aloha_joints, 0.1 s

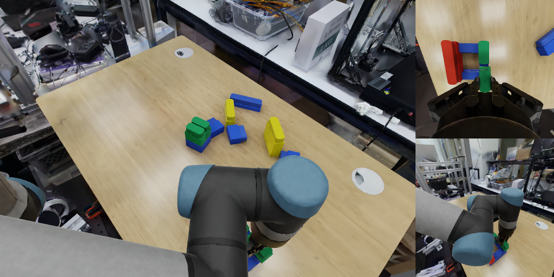R joints -218 -72 103 -121 -90 -128, 528 -247 106, 0 0 -100, 100 0 0, 23. Camera 349 -300 671, 35 51 -79, 82 -57 0
[-3.811, -1.261, 1.795, -2.105, -1.570, -2.236, 0.27]

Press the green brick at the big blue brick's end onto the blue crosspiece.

[-3.814, -1.268, 1.804, -2.107, -1.570, -2.245, 0.00]
